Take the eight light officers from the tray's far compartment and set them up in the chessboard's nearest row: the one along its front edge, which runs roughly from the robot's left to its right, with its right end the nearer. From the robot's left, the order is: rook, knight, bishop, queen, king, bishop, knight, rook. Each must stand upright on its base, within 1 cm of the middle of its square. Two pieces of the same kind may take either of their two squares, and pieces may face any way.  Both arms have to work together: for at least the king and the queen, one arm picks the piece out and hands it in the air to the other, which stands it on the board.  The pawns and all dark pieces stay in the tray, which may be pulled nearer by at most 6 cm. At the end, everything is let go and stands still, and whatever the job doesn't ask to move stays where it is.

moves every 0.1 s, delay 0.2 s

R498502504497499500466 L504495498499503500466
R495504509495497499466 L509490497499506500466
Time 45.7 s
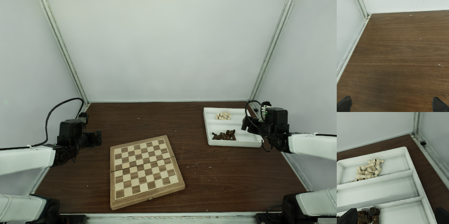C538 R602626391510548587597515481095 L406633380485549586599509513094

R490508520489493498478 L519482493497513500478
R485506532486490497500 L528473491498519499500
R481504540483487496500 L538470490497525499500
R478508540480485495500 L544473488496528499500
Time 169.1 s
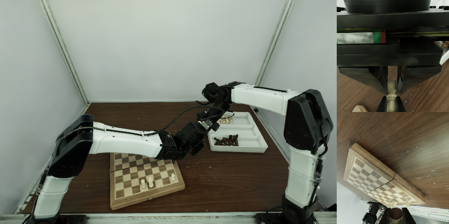C538 R531628373446583489571538441016 L529624368540546579571539442011

R499499500500500501511
R503494501500500500509 L498499497
R507489502 L496497494
R515487508503498497495 L491491487498501502500
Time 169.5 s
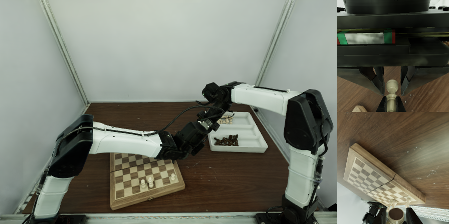C538 R531628373446584489571538441026 L529624368540546579571539442011

R523485515505496495495 L485483479496502504500
R531492525509493490500 L478479473491504508500
R537503529510491485500 L473474468487505510500
R532511522508491485500 L476477470487505508500
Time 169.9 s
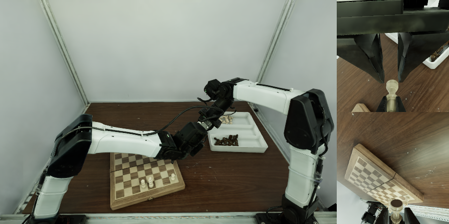C538 R534624376447584491573540444022 L527624367539548578570540441011

R533515521508490483500 L476486469485505510500
R535513524510490482500 L474495467483506512500
R531509525510491484500 L476499470484505511500
R534510529511491484500 L473499468483506512500
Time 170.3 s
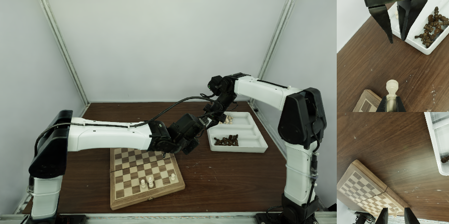C538 R542626384458591495581535453022 L521619362538560571564538433011

R536512529511490483500 L471497468482506512500
R532510526510491484500 L473494471484505510500
R534510529511491483500 L471494470483505510500
R535510532512490482500 L469495468482506511500
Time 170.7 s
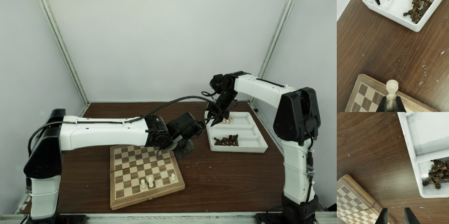C538 R550629392470596502589528464022 L516621355534574558555534424011

R531508530511491484500 L471495472484505510500
R533508535513491483500 L469495472484505511500
R535508537514490483500 L466495472483505513500
R530506535514491485500 L469494475485505512500
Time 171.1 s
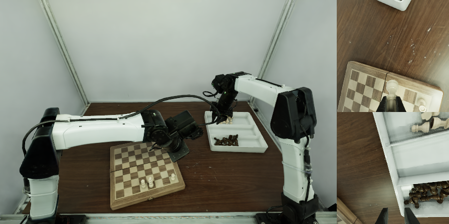C538 R559632398484598508595518474022 L510623348529585544547527416011

R533506538514491484500 L467495473484506513500
R534508540515490482500 L464499471482507514500
R531509535513491484500 L466500473484506513500
R534510537514491483500 L465504472483507514500
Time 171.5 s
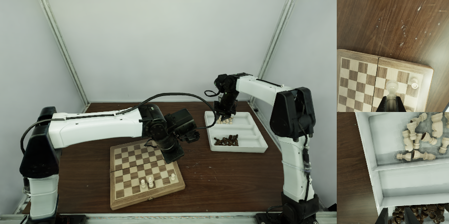C538 R567634406495598517598508484022 L505623342523592530542519411011

R536512537514491482500 L465507471482507515500
R533512533512492483500 L468507473484507514500
R531513533511493484500 L470513475485506513500
R527513530510494486500 L474517478487505512500
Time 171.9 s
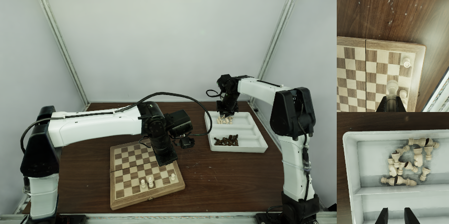C538 R575636415505596529600497494022 L498625337515598516535510407011

R524513528509495487500 L475521480488505511500
R519511521507497490500 L476520483490503511500
R514509517506498493500 L479520486492502510500
R511508513504499494500 L483518489494502508500
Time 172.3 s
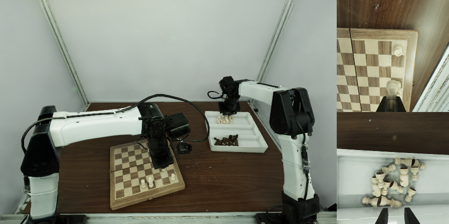C538 R581640422513592536599487500022 L494628333510599507531503405011

R510508511504500495500 L484520490495501508500
R510509510503501496500 L486520492496501507500
R510509509503502496500 L488517493496501506500
R510508507502502496500 L489515493496501505500
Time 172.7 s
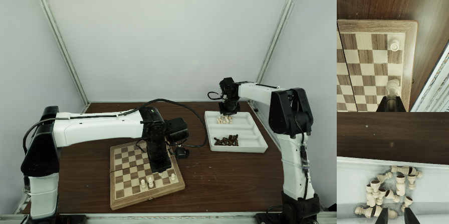C538 R582641425514591539599484502022 L492632331507600504530501405011

R509508506502502497500 L489515493497501505500
R509507505502502497500 L489516494497501505500
R509507505502502497500 L488514494497501505500
R508506504501502497500 L489511494497501505500
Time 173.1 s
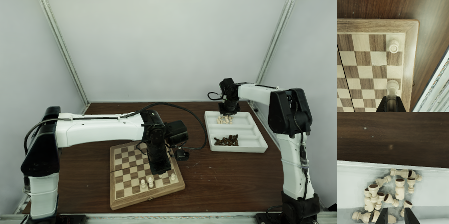C538 R583643426515590540599483502022 L492634331507600503530501404011

R507505504501502497500 L489508494497501505500
R507505504501502497500 L488507494497500506500
R507504504501502497500 L488507493496500506500
R506502504501502498500 L487507493496500506500
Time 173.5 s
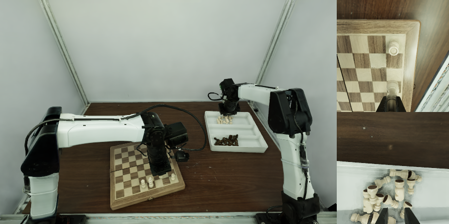C538 R583643426515590540598483502022 L493636331508600504529501404011

R505501503 L487507493497500506500
R503499502 L488506494497500506500
R501498502 L492504496498500504500
R499498501 L496501498
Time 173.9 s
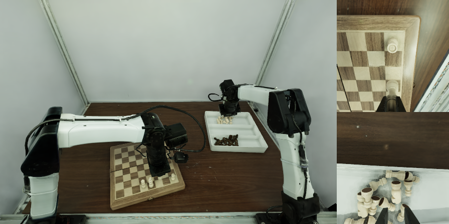C538 R585645427517590540598481501022 L491637330505600502529500404011

hold
hold
hold
hold
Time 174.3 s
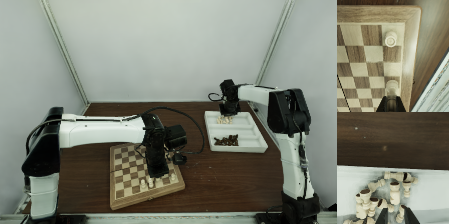C538 R585644427518590540598480500022 L490638329503600501529500404011

hold
R499500501 L501501501501500500500
R499502501 L502503501502500500500
R500506502 L502508501503500501500
R500510504 L501513500504500501500
R501514505 L502516501504500501500
R502515505 L504515502504500500500
R503512505 L507510503504500498500
R503510505 L507508502504500498500
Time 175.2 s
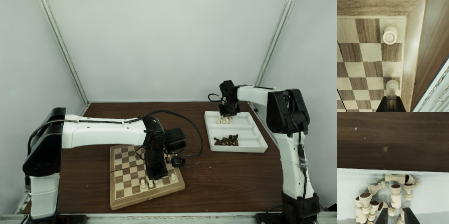C538 R585647428518590541598480500022 L488641329500600500529500404011

R502509505 L506507502504500498500
R501508505 L506506502504500498500
R501508505 L506505502504500498500
R501506505 L506504501503500499500
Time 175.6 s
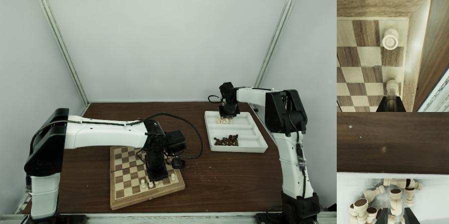C538 R586650429518590540598480500022 L488644329500600501529500404011

R501504504 L506502501503500499500
R501502504 L505502501503500499500
R500500503 L505501501503500499500
R500500503 L505500501503500498500
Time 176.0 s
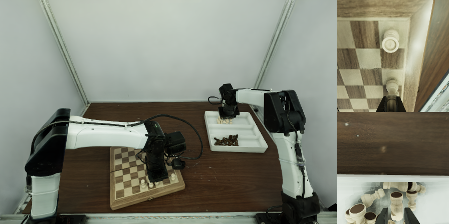C538 R586652430518590540598480499022 L488645329500600501529501404011

R500500502 L504500501503500499500
R500500502 L503500500
R500500502
R499501502
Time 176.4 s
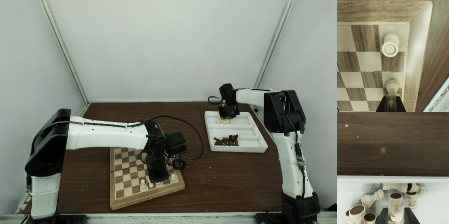C538 R586652430518590540598480500022 L489645330501600503529502404011

R498500501
R498500501
R498499501
R498498501
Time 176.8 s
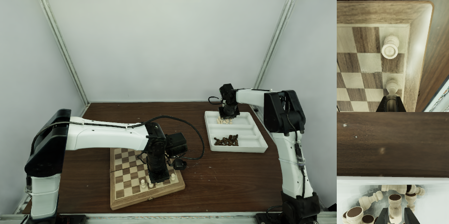C538 R586652430518590540598480500022 L490645330501600504529503404011

R499498501
hold
hold
hold
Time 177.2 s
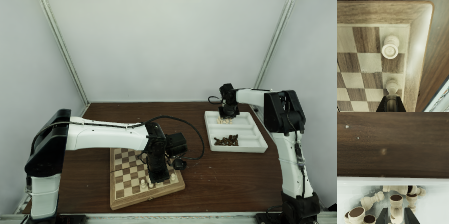C538 R586652430517590541598481500022 L490645330501600504529503404011

hold
R500501500 L500500500500500500514
R500502500 L500500500500500500511
R501504501 L500500500500500500508
R502507502
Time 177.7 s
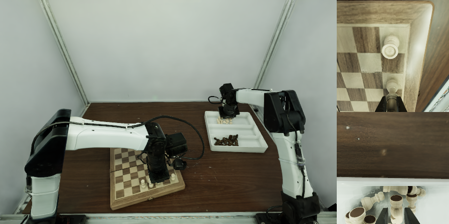C538 R586652430517590541598481500022 L490645330501600504529503404017

R502509503 L500498500
R503510504 L500497500
R503508504 L500490500
R502506504 L500484500
